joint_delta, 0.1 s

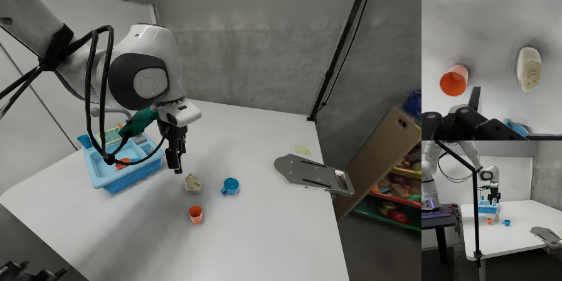R joints -15 30 5 -121 -7 150 62, 570 -97 173, 0 -1 -100, 91 41 -1, 88. Camera 295 -332 503, 74 34 -58, 40 -92 -3

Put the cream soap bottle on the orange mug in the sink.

R505547493542507509522500
